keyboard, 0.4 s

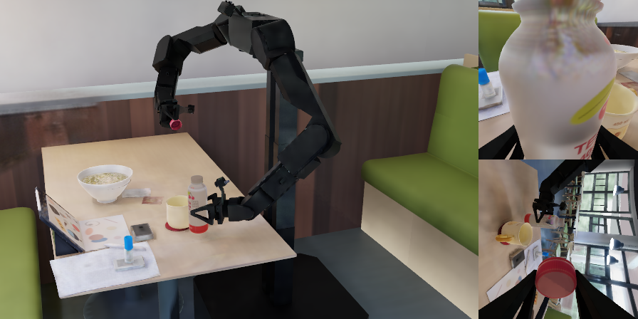R -235 592 2001, 37 27 -89, 10 -96 -25, 40. L -138 774 1660, -99 7 14, 14 0 99, 59. Base. Camera 879, 0 34 94, 100 0 0

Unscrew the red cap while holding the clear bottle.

R> a5 f2 w6 k7 l2 x40 L> a20 f5 s24 q1 x39
